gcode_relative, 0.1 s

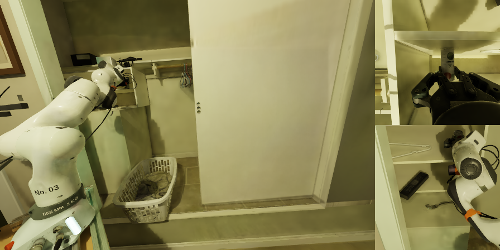R 744 -552 1071, 71 -67 -23, 69 73 0, 41. Camera -592 -87 861, 70 -68 -23, -71 -70 -8

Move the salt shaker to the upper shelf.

G91 G1 X0.0 Y0.0 Z0.0 A0.0 B0.0 C0.0 S0.6
